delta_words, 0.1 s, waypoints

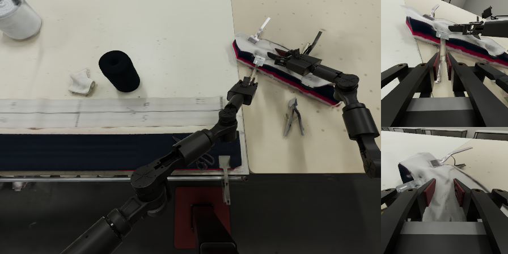R 448 675 611, -44 46 77, 87 0 50, 39. L 308 667 439, 50 50 71, 87 -31 -39, 15. Camera 742, 2 96 29, 100 -2 0

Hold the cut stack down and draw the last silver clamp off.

R right 1 down 5 near 2 tipnear 1 open 1 L left 2 down 9 near 3 tipaway 6 tipright 2 close 15
